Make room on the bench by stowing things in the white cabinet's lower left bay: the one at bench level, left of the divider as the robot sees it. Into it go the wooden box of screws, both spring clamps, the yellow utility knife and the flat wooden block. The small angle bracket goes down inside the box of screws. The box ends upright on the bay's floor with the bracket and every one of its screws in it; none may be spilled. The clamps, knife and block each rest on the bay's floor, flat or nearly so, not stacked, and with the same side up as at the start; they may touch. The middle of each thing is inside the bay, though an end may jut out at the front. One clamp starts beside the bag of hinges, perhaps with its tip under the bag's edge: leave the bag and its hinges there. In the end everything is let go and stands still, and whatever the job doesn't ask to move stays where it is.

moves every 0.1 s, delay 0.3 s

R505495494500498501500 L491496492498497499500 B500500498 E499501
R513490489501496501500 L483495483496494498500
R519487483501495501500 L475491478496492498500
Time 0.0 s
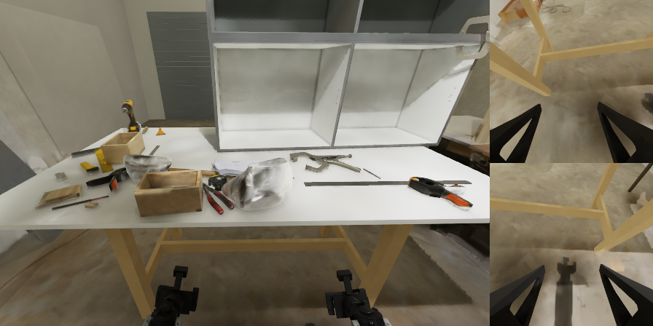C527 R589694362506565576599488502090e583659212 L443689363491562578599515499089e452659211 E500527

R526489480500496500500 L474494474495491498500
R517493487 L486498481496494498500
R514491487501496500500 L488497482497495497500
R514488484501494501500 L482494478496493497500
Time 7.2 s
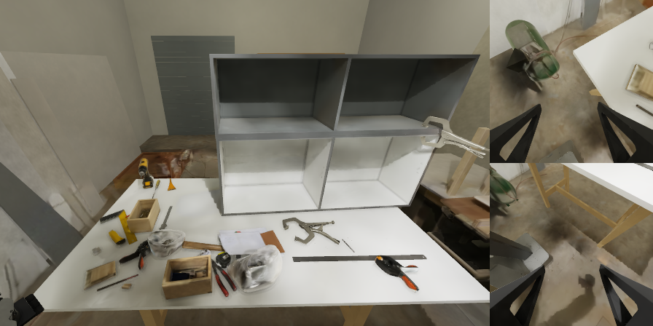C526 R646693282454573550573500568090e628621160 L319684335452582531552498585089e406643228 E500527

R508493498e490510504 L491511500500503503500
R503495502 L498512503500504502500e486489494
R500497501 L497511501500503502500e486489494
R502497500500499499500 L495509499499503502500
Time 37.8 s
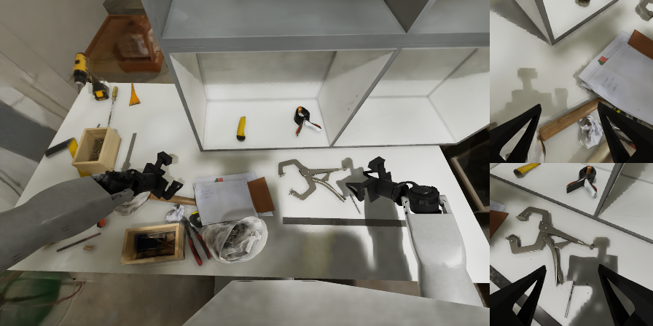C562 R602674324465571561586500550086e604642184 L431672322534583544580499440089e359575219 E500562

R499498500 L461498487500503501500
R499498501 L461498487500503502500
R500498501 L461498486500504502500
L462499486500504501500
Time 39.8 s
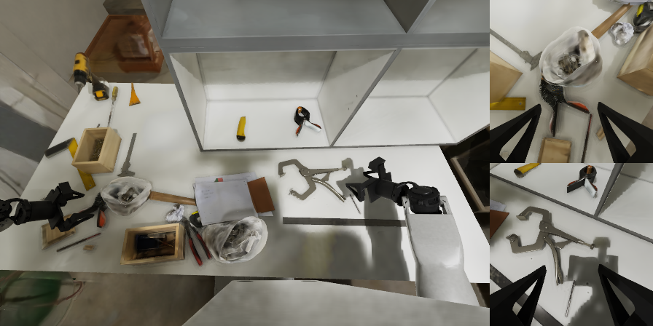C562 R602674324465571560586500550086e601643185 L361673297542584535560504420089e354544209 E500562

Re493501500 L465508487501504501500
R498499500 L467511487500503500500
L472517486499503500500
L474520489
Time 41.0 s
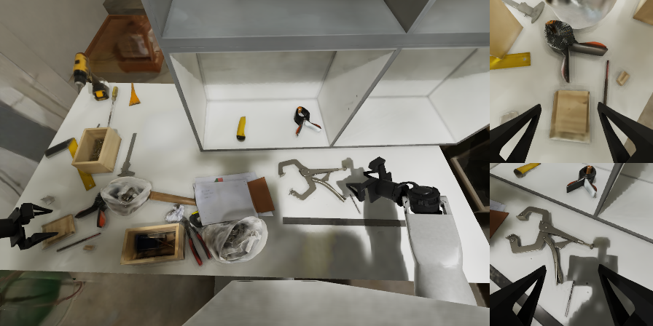C562 R602674324465571561586500550086e600643185 L329685286542585532552505415090e355560211 E500562

L499503500
R501498501 L501504500
R501498501 L502505500
L502506500
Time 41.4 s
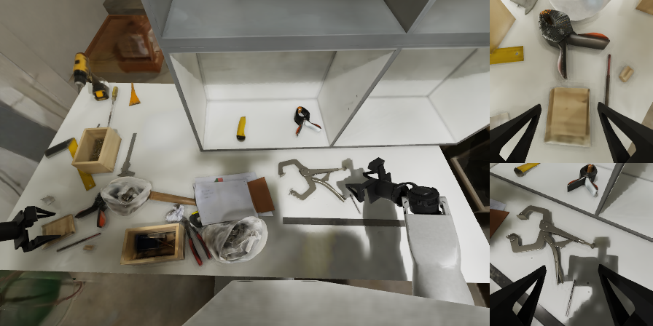C562 R602674323465572560586500550086e598644185 L328689284543585531552505415090e356565212 E500562

L502504501
hold
L501498501
L501498501
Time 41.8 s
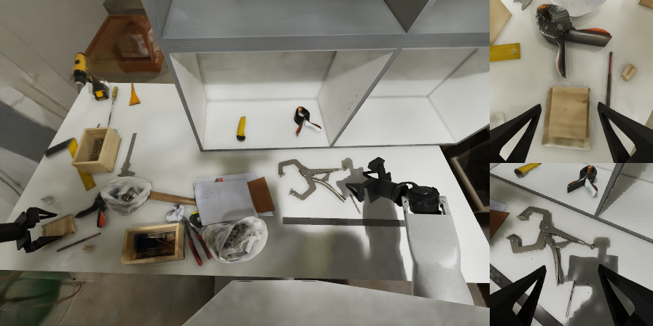C562 R602674324465571560586500550086e598644185 L328691284543585531552504415090e356566212 E500562

L501498501
L501498501
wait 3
L500502502500503500500
L499504503500504500500
L497506505501504500500
L499505503
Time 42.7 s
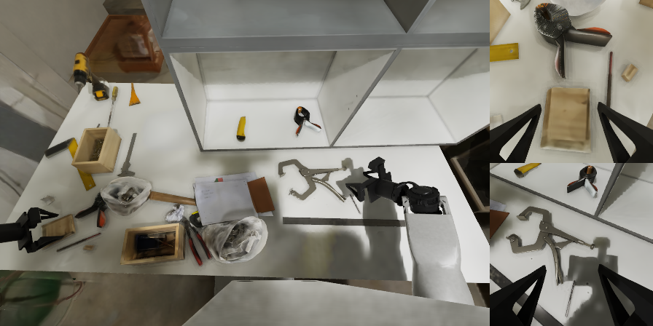C562 R602674324465571560586500550086e598644185 L329692284544585530551504414090e356568212 E500562

L500506501
L500506501
L498504500
L499505500
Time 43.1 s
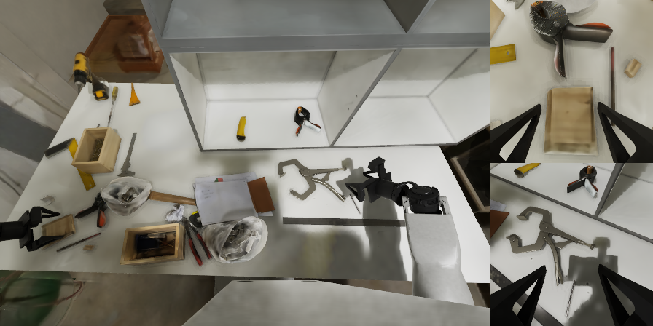C562 R602674324465571560586500550086e598644185 L328694285545585528547505412090e357572213 E500562

L500506500
L500505500
L501505500
L500506500
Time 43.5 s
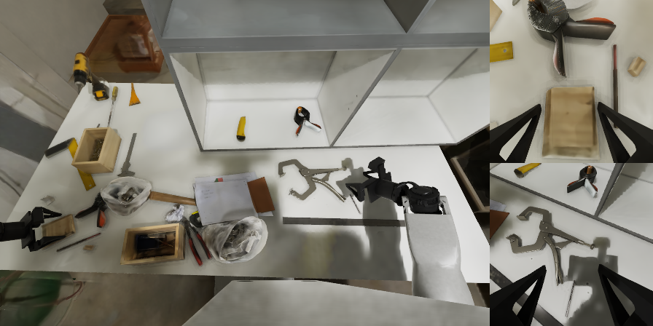C562 R602674324465571560586500550086e598644185 L328696285545585529547505412090e358574214 E500562

L499505500
L500505500
L500505500
L499506500
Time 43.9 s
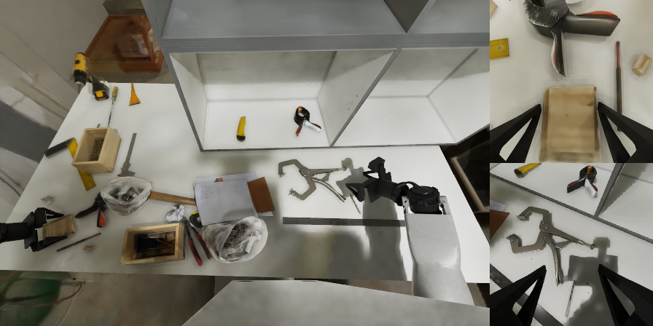C562 R602674324465571560586500550086e598644185 L328698285545585529547505412090e359576214 E500562

L500508500
L500500500500500500500
hold
hold
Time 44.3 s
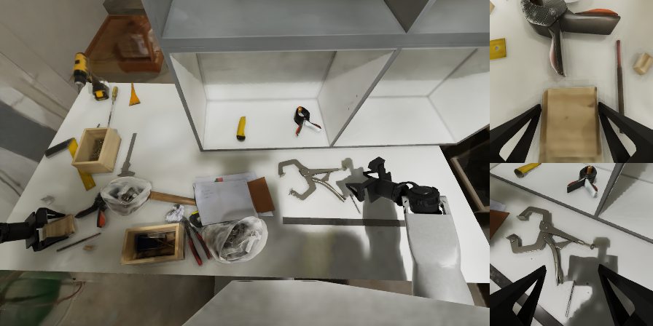C562 R602674324465571560586500550086e598644185 L328699285546584528545505411090e359578215 E500562

hold
hold
hold
L500500500500500500460
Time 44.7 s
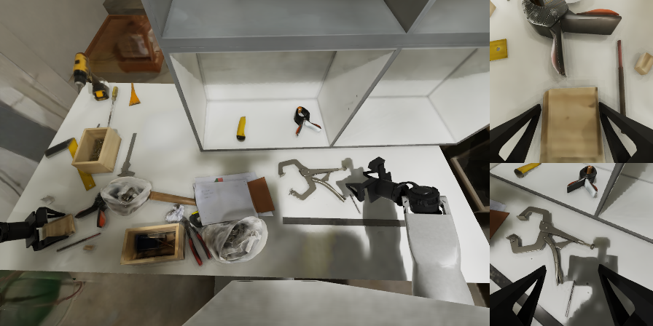C562 R602674324465571560586500550086e598644185 L328699286546584528546505411090e359578215 E500562

L500499500500500500460
L500500500500500500460
L500500500500500500460
L493496498500496500460
L487492496500491500490
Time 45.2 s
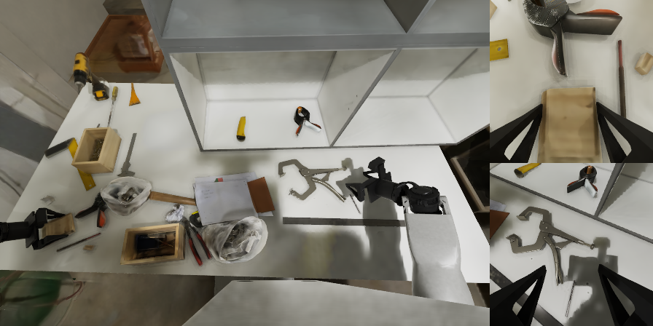C562 R602674324465571560586500550086e598644185 L328699286546584529546505411083e359578215 E500562

L480493492499485500490
L478498487498482500460
L476499487498481500460
L476500487499481500460
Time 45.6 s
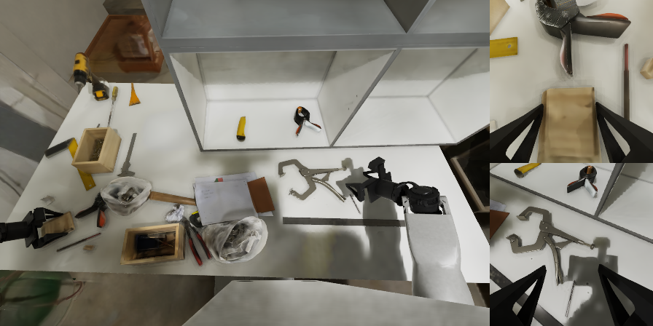C562 R602674324465571560586500550086e598644185 L326698287544583534554506416080e359577214 E500562

L476500488499481501460
L477500487498481501490
L478500486498482500490
L479500487499482500490
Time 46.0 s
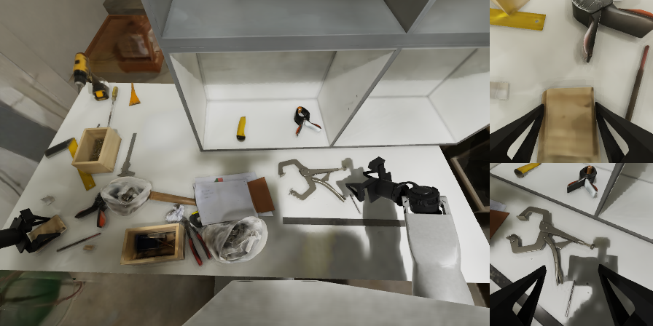C562 R602674324465571560586500550086e598644185 L317698284534583545575505434079e358575212 E500562

L478499489499481500490
L478499489499481500490
L479500489499481500490
L479500489499482500490
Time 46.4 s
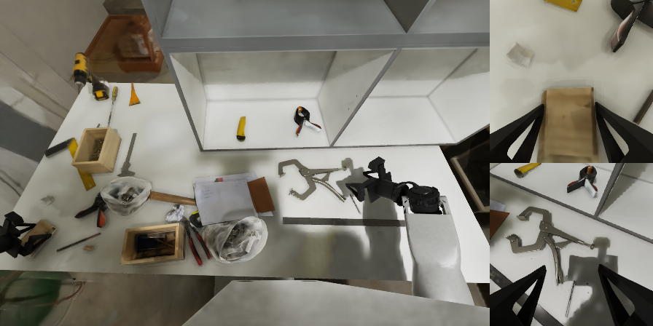C562 R602674324465571560586500550086e598644185 L308698281520583552590505457079e357572210 E500562

L480499490499482499490
L478499490499481499490
L477498490499481500490
L478498491499481500490
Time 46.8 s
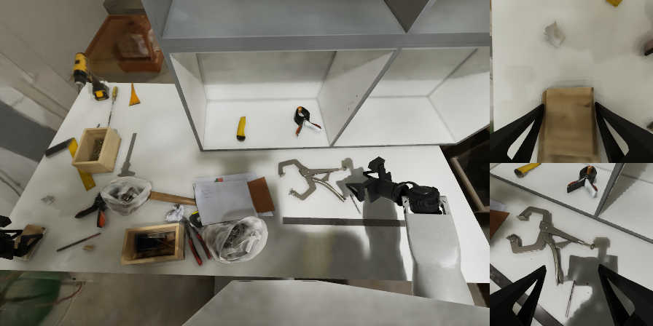C562 R602674324465571560586500550086e598644185 L299697278506584555598505483079e357571209 E500562

L478498491500481500490
L478499491500481500490
L478498491500481500490
L477498491500481500490
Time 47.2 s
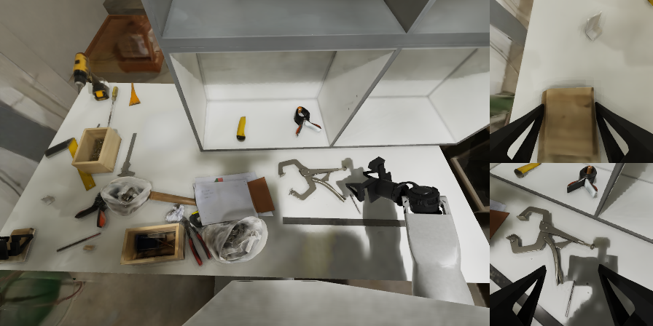C562 R602674324465571560586500550086e598644185 L290697275491584553599504511079e357570208 E500562

L478498493500482500490
L478498494500481500490
L478498494501481499490
L478498494501481499490
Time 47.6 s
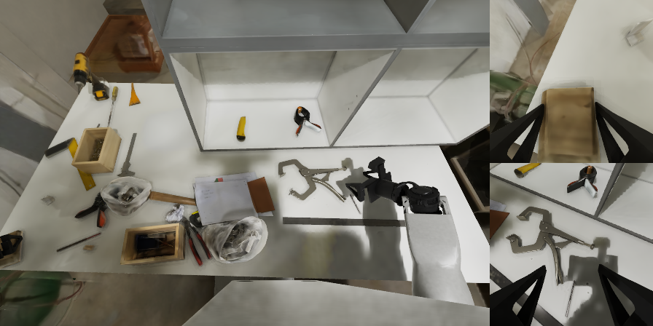C562 R602674324465571560586500550086e598644185 L281697271477584548593504537079e357571208 E500562

L479499494500483500490
L483499496501484500490
L491498501502491500490
L497498502e502504497
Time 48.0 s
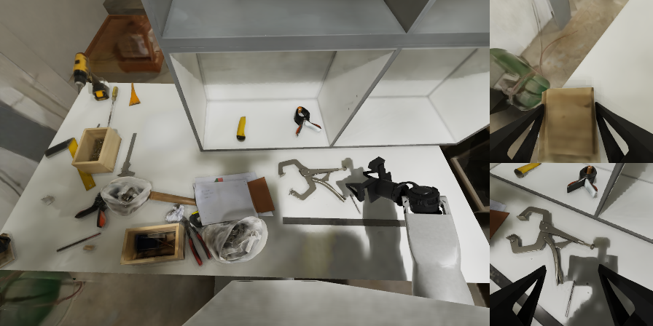C562 R602674324465571560586500550086e598644185 L272697266465585539579504561079e358573208 E500562

L499498502501500500514e501503496
L499499497500500500512
L499501492498501501511
L499499498
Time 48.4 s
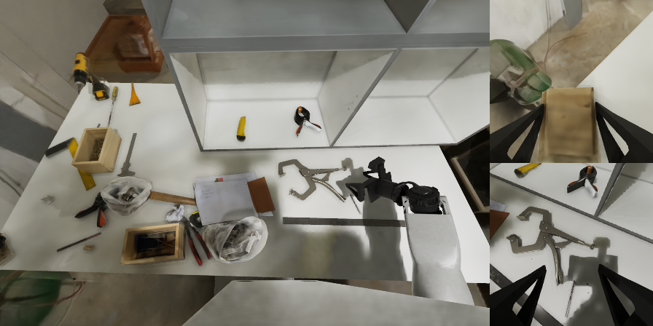C562 R602674324465571560586500550086e598644185 L269697268461584537572502570079e358576208 E500562

L497501501
L496504499
L498508497505500495500
L502509499509500490500
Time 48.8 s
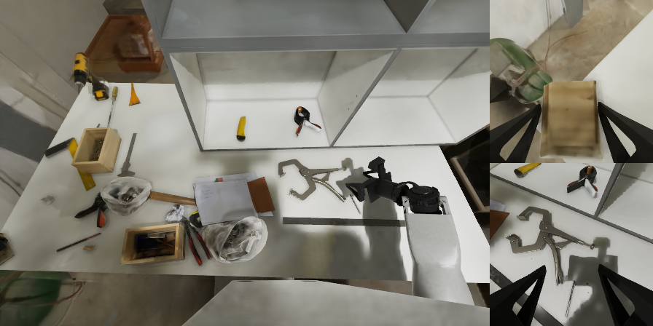C562 R602674324465571560586500550086e598644185 L269698265461585535572504569089e359577207 E500562

L500507498508499492500
L500504500505499495500
L501502501502499497500
hold
